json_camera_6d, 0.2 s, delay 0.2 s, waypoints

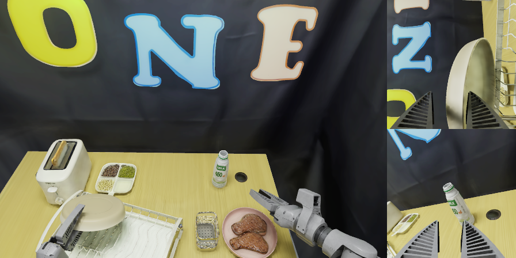R 226 225 905, -52 -27 81, 81 12 57, 39. L -351 269 817, 25 -66 71, -3 73 68, 57. Camera 963, 3 -75 -66
{"right": {"position": [0.226, 0.225, 0.905], "rotation": [0.253, -0.955, -0.156, 0.815, 0.124, 0.566], "gripper": 0.039}, "left": {"position": [-0.351, 0.269, 0.817], "rotation": [0.968, 0.194, -0.159, -0.034, 0.730, 0.682], "gripper": 0.057}}

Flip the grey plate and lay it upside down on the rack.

{"right": {"position": [0.225, 0.224, 0.905], "rotation": [0.254, -0.955, -0.155, 0.814, 0.125, 0.567], "gripper": 0.040}, "left": {"position": [-0.350, 0.297, 0.829], "rotation": [0.967, 0.192, -0.167, -0.118, 0.919, 0.377], "gripper": 0.120}}
